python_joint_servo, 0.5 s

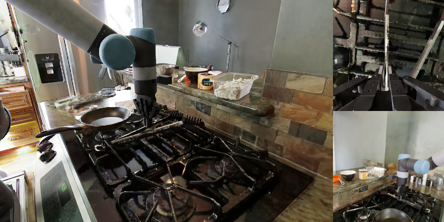R joints -194 -84 121 -127 -90 -23, 477 19 113, 0 -1 -100, 16 -99 1, 7. Camera 172 -536 392, 53 77 -35, 82 -57 -1
arm.servo_j([-3.383, -1.465, 2.114, -2.224, -1.575, -0.397])
arm.gripper.move(0.007)

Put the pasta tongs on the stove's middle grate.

arm.servo_j([-3.386, -1.448, 2.120, -2.239, -1.571, -0.400])
arm.gripper.move(0.019)
